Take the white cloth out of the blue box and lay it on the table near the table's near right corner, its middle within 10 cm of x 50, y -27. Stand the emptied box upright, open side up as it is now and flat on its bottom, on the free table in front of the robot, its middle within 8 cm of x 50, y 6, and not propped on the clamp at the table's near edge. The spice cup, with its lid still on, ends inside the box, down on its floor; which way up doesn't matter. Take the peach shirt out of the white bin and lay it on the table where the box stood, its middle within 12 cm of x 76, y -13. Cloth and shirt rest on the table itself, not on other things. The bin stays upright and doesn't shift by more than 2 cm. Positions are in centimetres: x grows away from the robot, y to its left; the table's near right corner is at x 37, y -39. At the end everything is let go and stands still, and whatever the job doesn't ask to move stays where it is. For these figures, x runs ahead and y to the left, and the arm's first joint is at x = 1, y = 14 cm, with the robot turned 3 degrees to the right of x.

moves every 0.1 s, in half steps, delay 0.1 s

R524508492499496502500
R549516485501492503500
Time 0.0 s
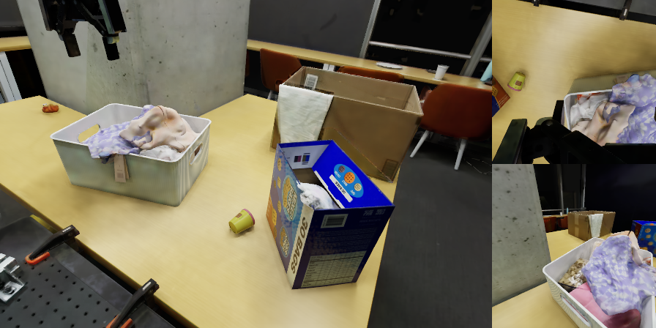C532 R429534384508600497407508535088e381452275

R575524478500488504500
R593530474502486505500
R598534472502486505500
R574528480502488505500
R568528482500488504494
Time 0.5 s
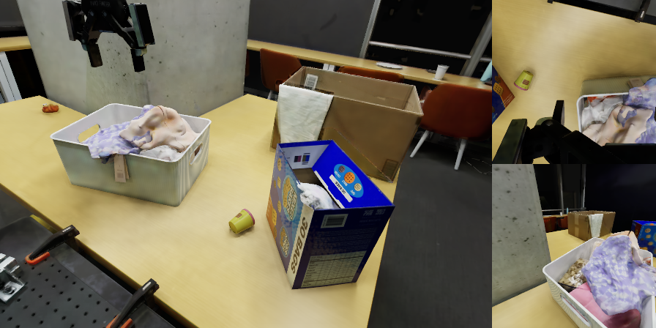C532 R442538380505600498405505530088e384452277

R570526483502486505494
R580528481502484505500
R568520486503488504500
R573520486502488505500
R576520488503486506500
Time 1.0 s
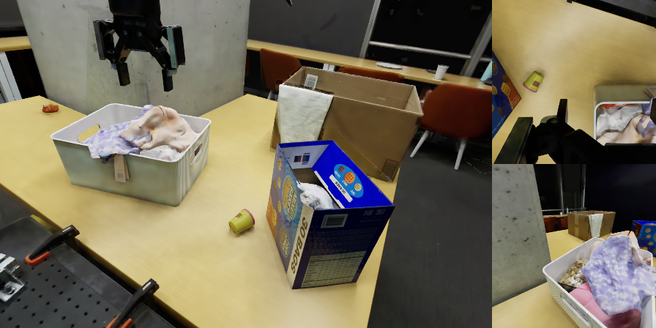C532 R456544375502600497403503523082e388452280

R585522488503486506500
R570518492503488506500
R572520493503488506500
R576522493503486508500
R587524489503486508500
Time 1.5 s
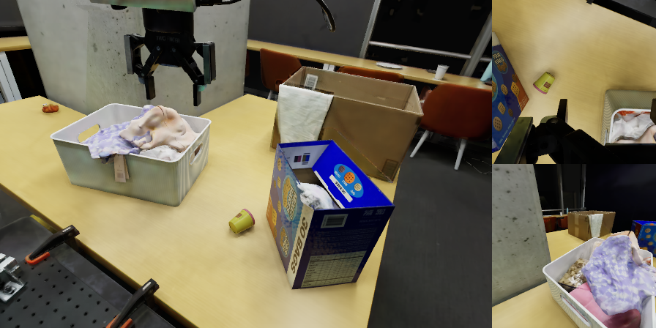C532 R469548371499600498401500516082e393453284

R572518493503488506500
R576520493503488506494
R579522492503488506494
R587524489503486506500
R572520493503488506500
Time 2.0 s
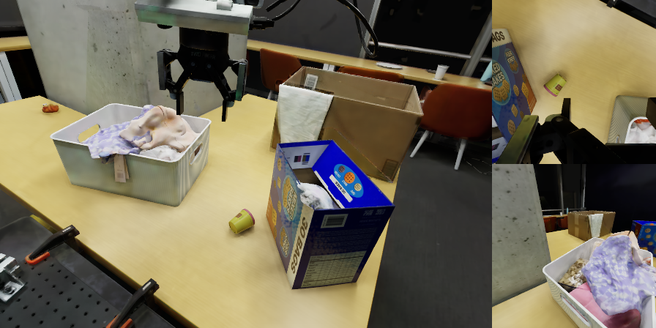C532 R482552367496600498400496509076e400455290

R576520493503488506500
R579522492503486506500
R590524488503486508500
R573518491501488507500
R575520487501488507500
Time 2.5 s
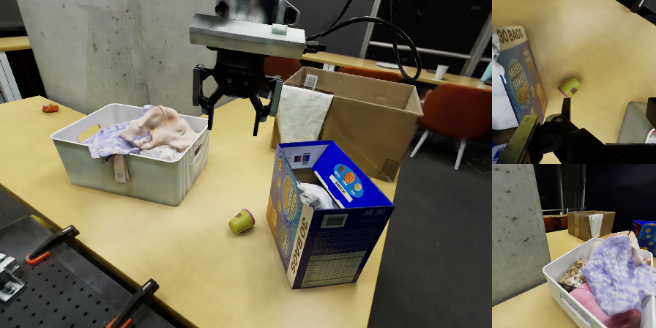C532 R496557363494600498400494502076e407458296

R576520488500486509500
R584522486502486510500
R569518489502488510500
R573520486502488510494
R577522486502488510494
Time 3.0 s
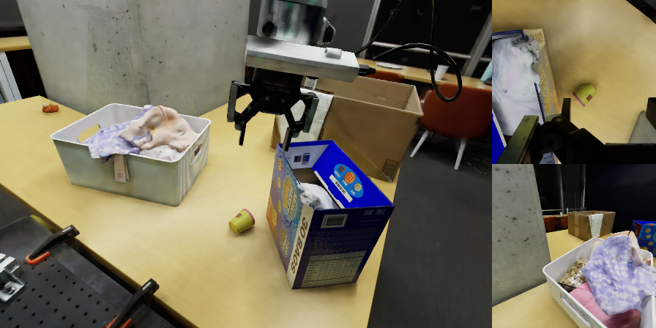C532 R508560360491600498400491496075e416463301

R587522485502486510495
R572518488501488507500
R575520487501488507500
R571520490503488508500
R570518492503488508500
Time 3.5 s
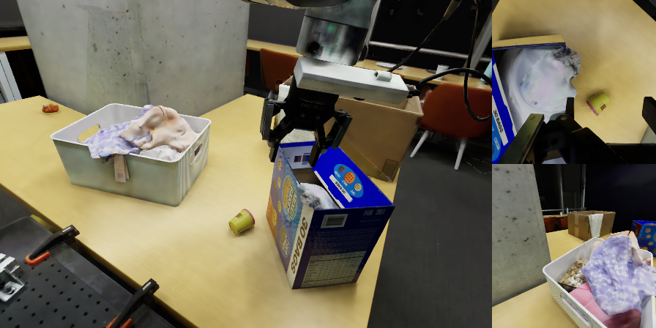C532 R522565356488599497401488489070e426470306

R565516491503488508500
R552512496503490508500
R544510498503492508500
R536508501503492506500
R531506501502494505500
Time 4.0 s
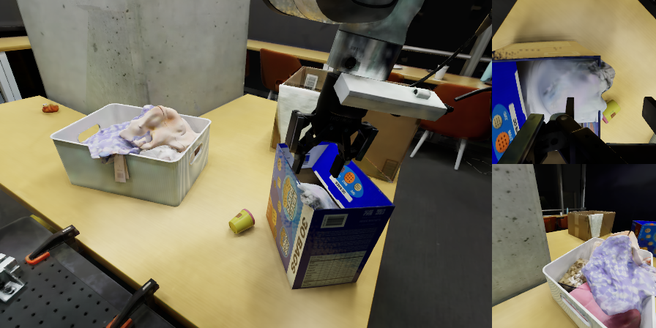C532 R532568353486599496402485485070e434477308

R526504502502494505500
R521504502503494506500
R521504502504494505500
R521504500504494505500
R518504500504496505500
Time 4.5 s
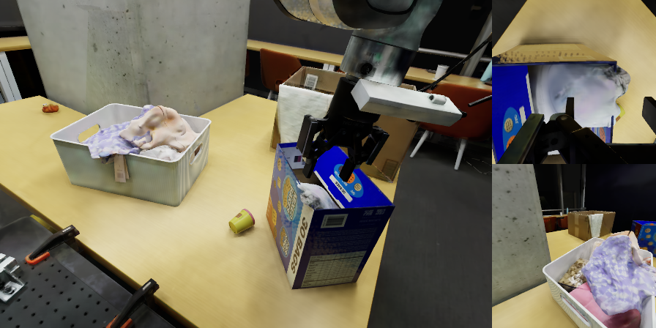C532 R536569352485599495403485482070e438481309

R512502502504496505500
R506500505504498505500
R502498505504498505500
R499498506504498505500
R499498506504498505500
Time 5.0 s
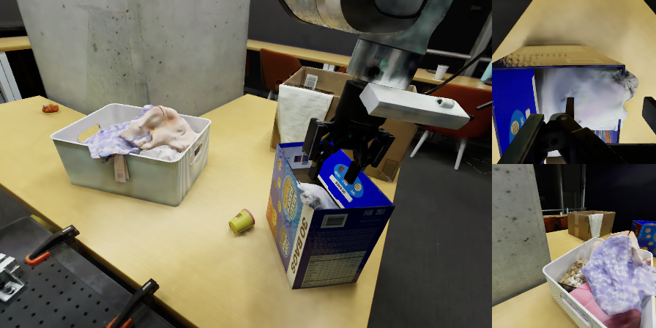C532 R538570352485599495403485482070e439483309

R498498504504498505500
hold
hold
hold
hold
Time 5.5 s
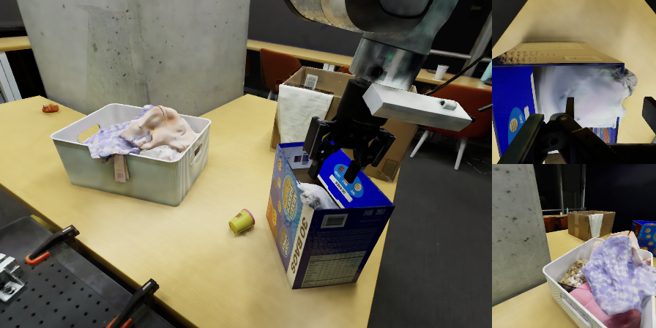C532 R538569352483599497403483481070e440484309

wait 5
R500518504
R501532507499502502500
R500538509
R504542509498504499500
R509538509
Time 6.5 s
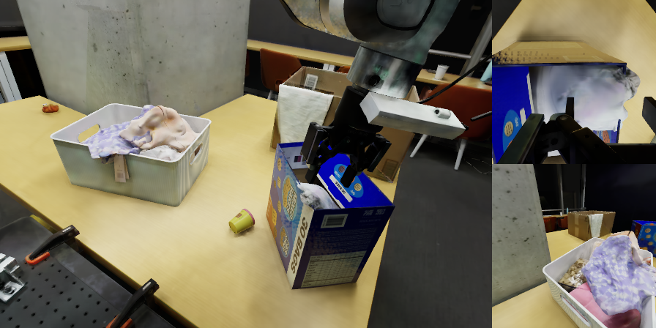C532 R536574353481598497404481481070e441485309

R511532510500506496500
R511524510500506496500
R509520509500506496500
R510518507500504496500
R511520508500504496500
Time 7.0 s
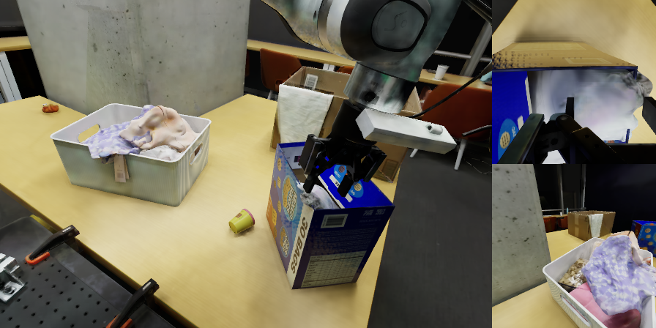C532 R537578353481598496404480481070e442487310

R511522508500504496500
R511520508501504494500
R510514507501504494500
R508508506502506496500
R506504505502506496500
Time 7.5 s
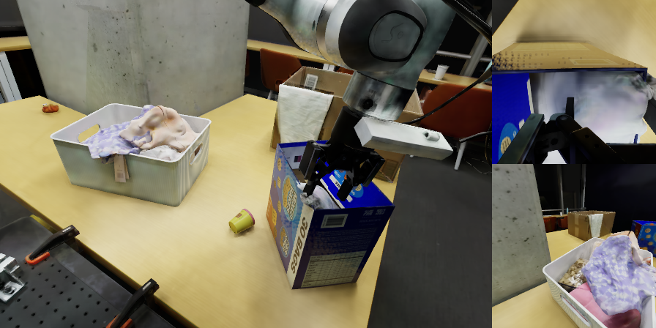C532 R537581354481598496404481481070e443488311

R506502505502504496500
R507502504500504496500
R505504503
hold
hold
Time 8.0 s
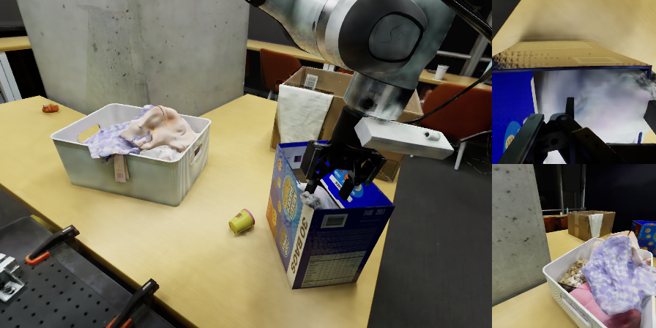C532 R539581354483598497403483482070e443488311

R496502498
R496502498
R496500498
R496498498
R497498496
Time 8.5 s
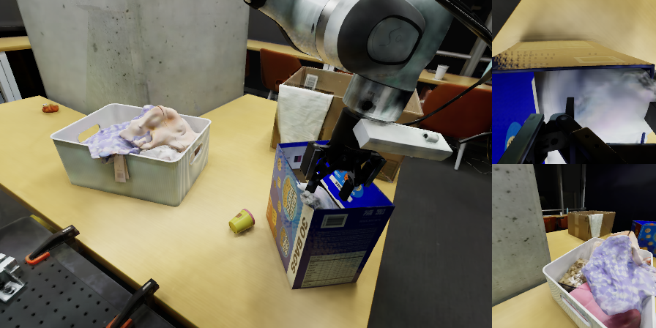C532 R539582355483598497403483483070e443488311

R497498496
R497498496
R497496496
R497498496
R497498496
R497498496
R497498496
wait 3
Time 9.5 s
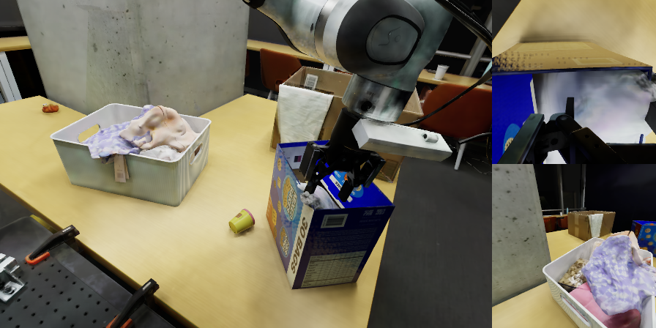C532 R538581354483598497403483483070e443488311

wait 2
R505502503
R510506503
R518510505
R529512506
R537518511502500496500
R549522514502500492500
R550532517502500488500
R549540519504500484500
R538548518503500481500
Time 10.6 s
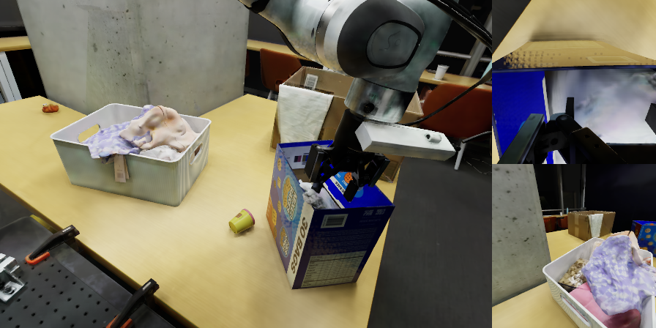C532 R543583356489599498402488483070e443489311

R527552517502500483500
R512542511502500488500
R505536507499502493500
R503528504
R504524502
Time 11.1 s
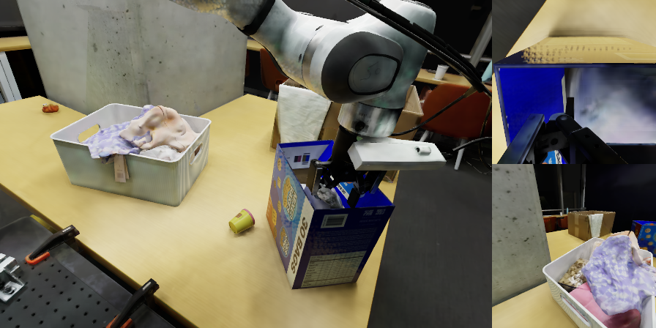C532 R546591358496600500402496482070e443490312

R505524503
R506520501
R506524501
R505526503
R507528504
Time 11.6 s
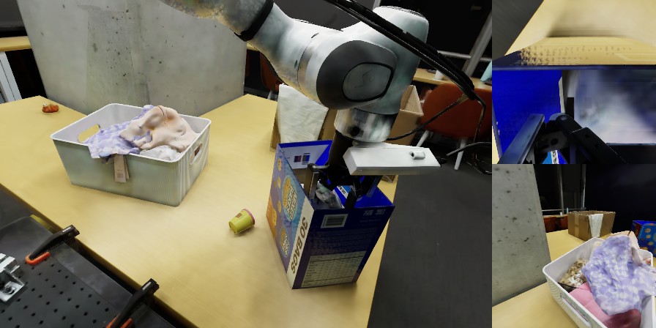C532 R545593358497600500402497482070e443490313

R507524504500502500460
R505522503499502502460
R505518503499502502460
R497520501498500504460
R497520501498500504460
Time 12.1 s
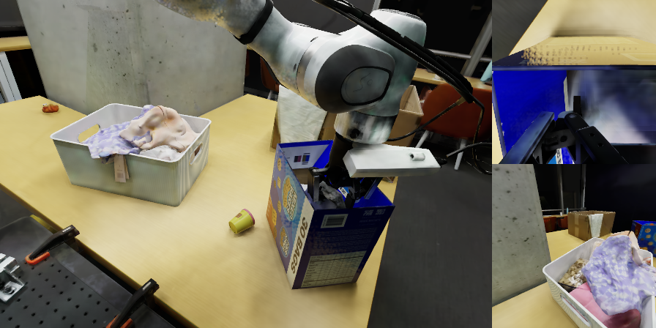C532 R546593359499600500402499482057e443490313

R497522501498500504460
R497522501498500504460
R497520501
R497520501
R497520501
R497522501
R497520501
R497522501
R497522501
R497522501
R497520501
R497520501
R497522501
R497522501
R497496501
R499470502
R491438500499502497490
R483410498501504489490
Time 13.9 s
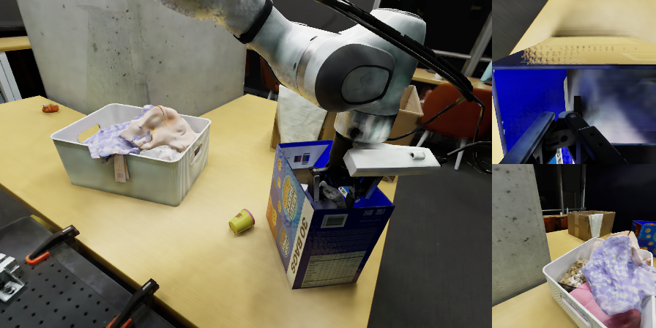C532 R547592359499600500402499482057e442489313

R471388494503504481490
R460378490505504473490
R460366486504504480490
R461356484502504488490
R473346483501504494490
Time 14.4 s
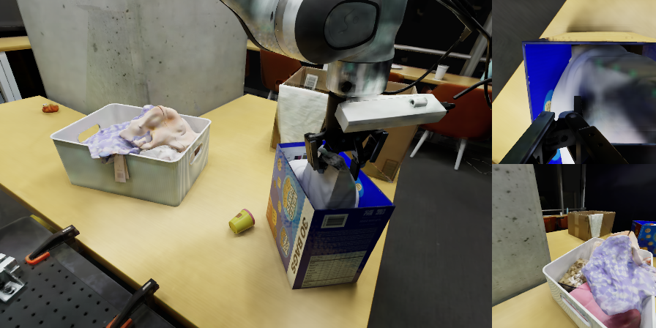C532 R543569360513599502402513483056e431475308

R484342483
R490342484
R498342490
R499366486498512504490
R496392482498522504490
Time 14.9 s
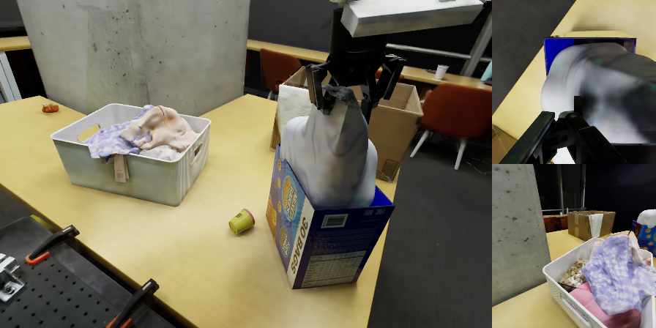C532 R540543358515599504402515484056e423467303

R494434477496536503490
R492464473496546503490
R487484473496552503490
R482492470498554504490
R477496467498556504490
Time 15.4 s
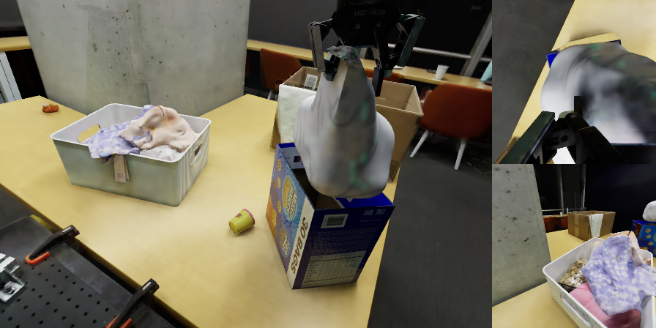C532 R538532354515599500402515510056e420465301

R470494462498556504490
R467492460499556502490
R467492460499556502490
R465492459499556502490
R465492459498556504490
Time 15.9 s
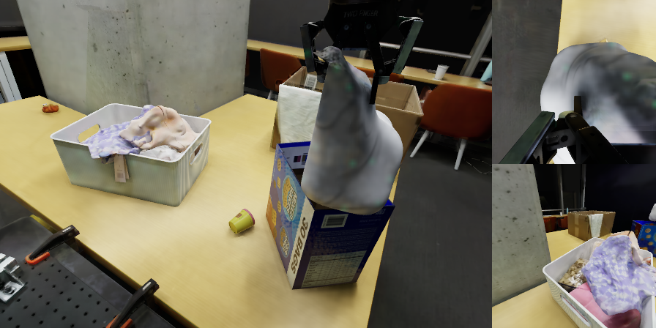C532 R534532348514599495411515543056e417462299

R465492459498556504490
R467492460499556502490
R469492461499556502490
R468492463499556502490
R466492462499558502490
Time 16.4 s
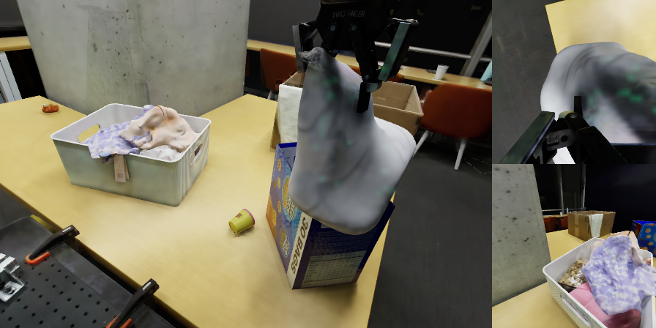C532 R529532342511599491429514569056e414460296

R468490463499558502490
R468490463499556502490
R470490462497556501490
R471492465497556501490
R473494465499558502490
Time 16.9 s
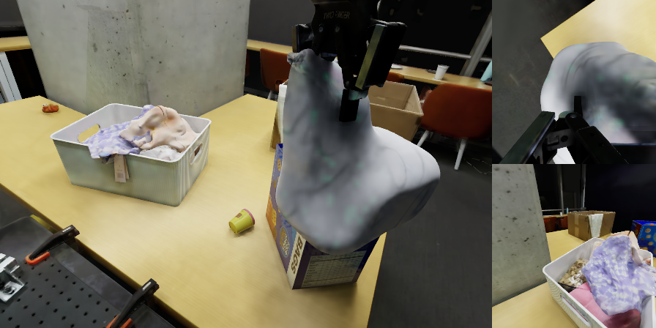C532 R524532335507599488460514591056e411458293

R474498468499558502490
R476498469498556504490
R476500472498556504490
R479502475499556502490
R475518474497556501490
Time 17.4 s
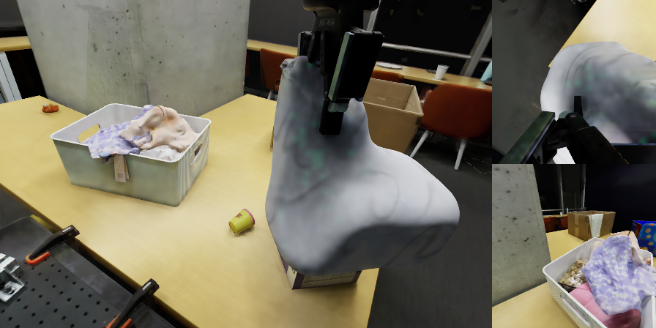C532 R520535330502599486494514599056e409457291

R471534469496554503490
R474556473496544503490
R483572480497534501490
R493582487498526499490
R498562495498518499490
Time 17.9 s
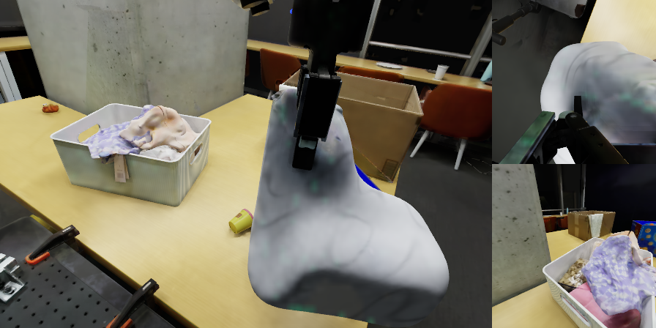C532 R516545325496599484517516597056e409457290

R504564497498518499490
R511568501498518499490
R514582503496520498490
R516568504498516499490
R518572505498512499490
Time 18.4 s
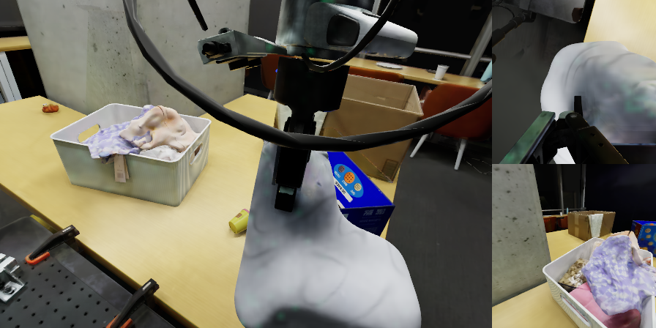C532 R513561324495598483527518595056e410458292

R519574508500508500490
R519582508502508501490
R517566507502508501490
R518570505502506501490
R520572504503506499490
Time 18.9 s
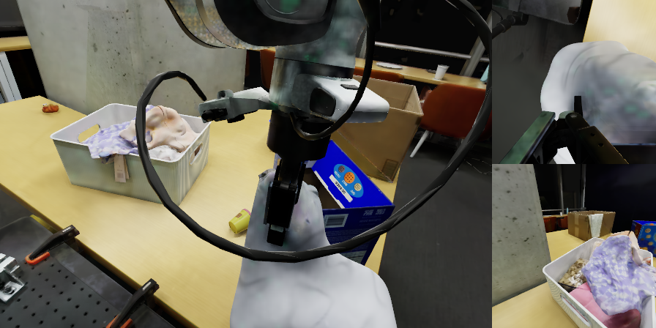C532 R513575324494598482529519594056e414460296

R520574504
R520566504
R520556504
R522546505
R522536505
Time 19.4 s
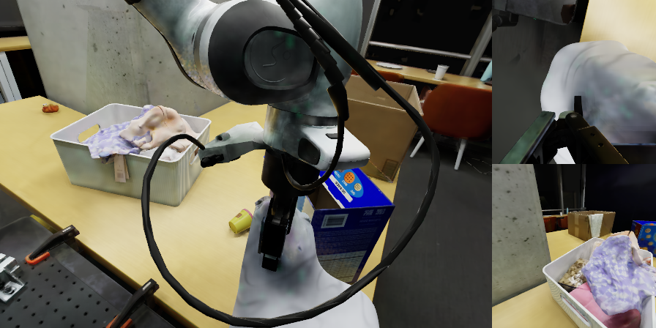C532 R513588324495598482530519594056e418463300

R522530505
R522520505
R522518505
R521516507
R520518506
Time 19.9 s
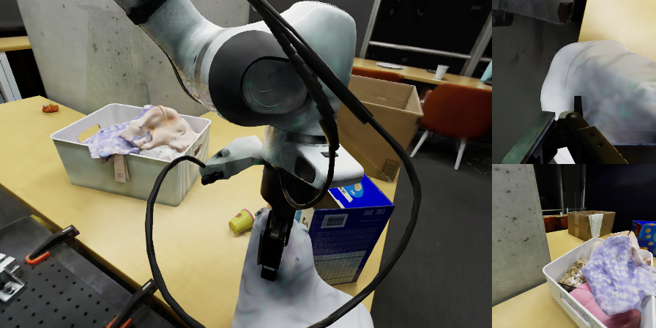C532 R513592324495598482530519593056e420465302

R520520506
R520520504
R520516504
R520510504
R519508503
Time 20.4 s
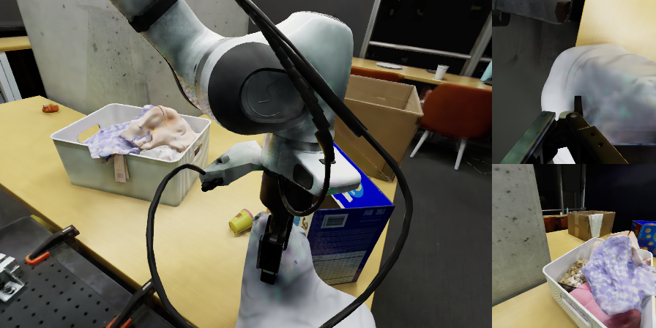C532 R513594324495598482530519594056e421465302

R519508503
R519508503
R519508503
R514508503
R507506504
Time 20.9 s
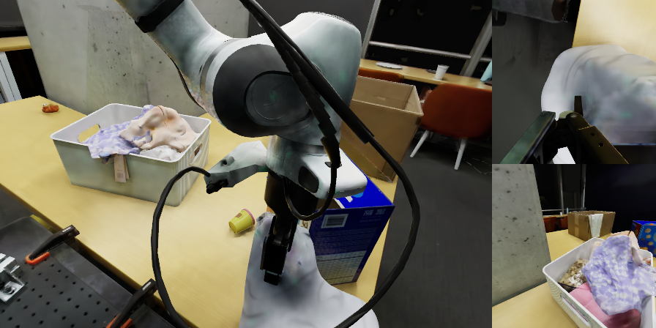C532 R515594324495599484532517593055e422466302

R501506503
R497504501
R496502500
R494500499
R494500499
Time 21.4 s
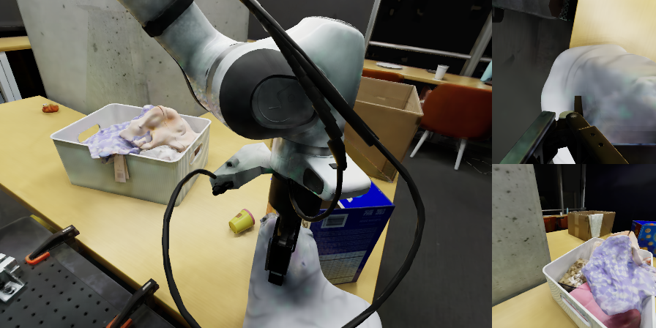C532 R516595325495599484531517593055e423467303

R494500499
R494500499499500502518
R494500499499500502518
R494500499499500502518
R496496500499500502511
R498490499
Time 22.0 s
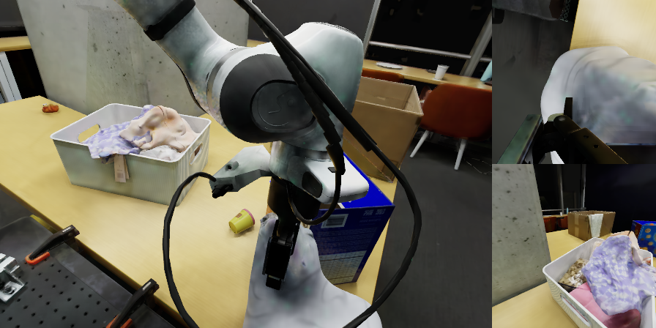C532 R516597325494598483531518593074e423467304

R498486499
R496488498
R495488497
R493490496
R492490498
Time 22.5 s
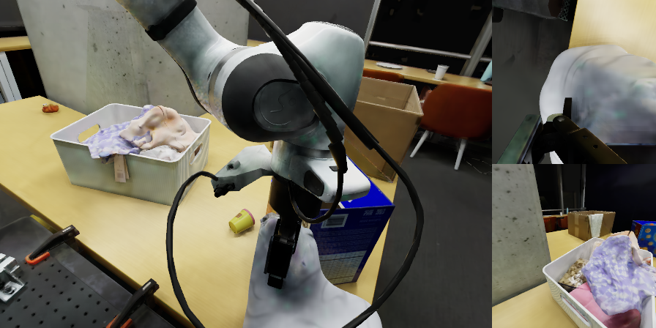C532 R516596325494598483531518593074e423468304

R493492496
R495496497
R496470503
R499444506
R502402517
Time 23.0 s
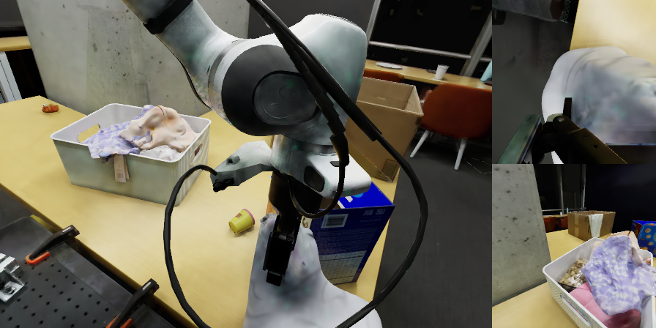C532 R516593325493598484531518593074e421466302

R504370527
R491384543500486491500
R479410557503476486500
R459452569505466482500
R445484575506460480500
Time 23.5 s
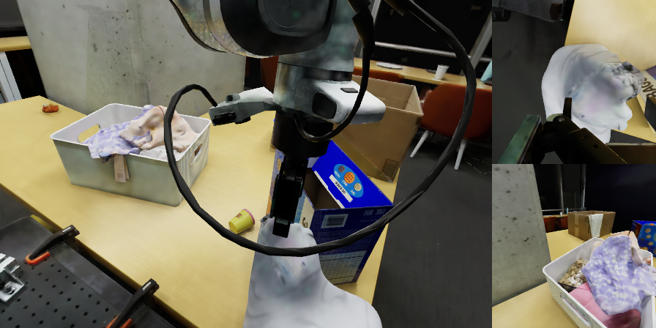C532 R515574332497599486525514596074e415461298

R454504557505468482500
R452510556508466481500
R453508559510464481500
R463504548508470484500
R455500555509466482500
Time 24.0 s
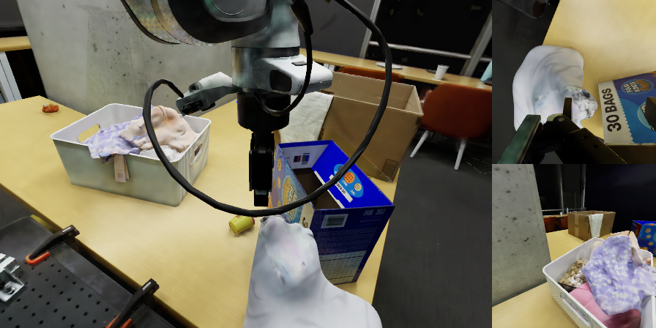C532 R507572345509599491505508600074e408457294

R453498563510462481500
R460500554509468482500
R455502560509466482500
R452502565510462481500
R462502550509470482500
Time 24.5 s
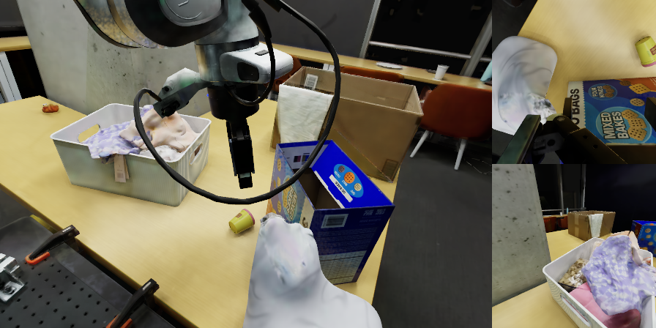C532 R499571357520598500483503599074e402455291

R462508555509466482500
R463514557511462479500
R467532566514456478500
R466552573514454478500
R476548555508466484500
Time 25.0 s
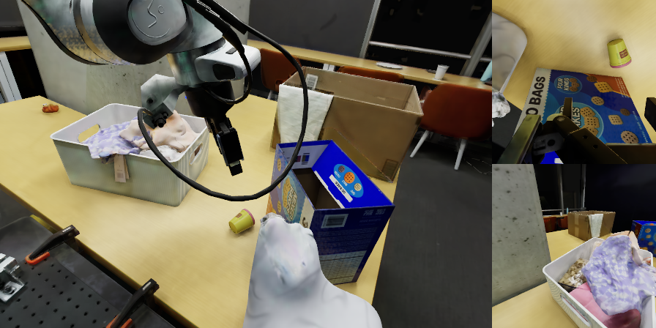C532 R493573367528595511464500593074e400455290

R493564544507472486500
R508578540507474488500
R516592542507474488500
R515580533505482491500
R520584531505482491500
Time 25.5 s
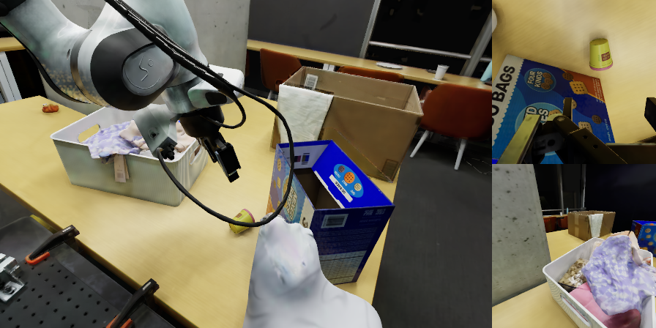C532 R491585375533592521447500585074e405458297

R523582530505484491500
R525578529506484492500
R526574527506486492500
R525558526505488494500
R523548526505490494500
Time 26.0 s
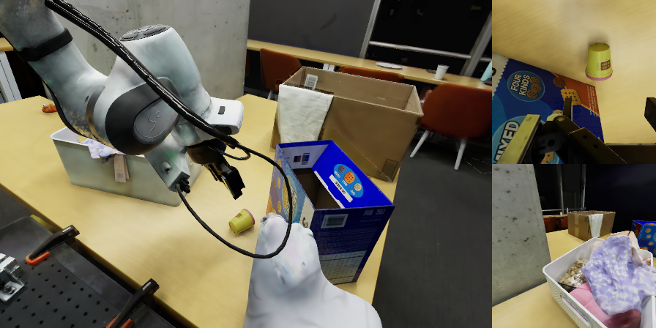C532 R494597377534590526439500580074e412463305

R521540525505492494500
R517536523505492496500
R514534521505494496500
R514532521505494496500
R512532520505494496500
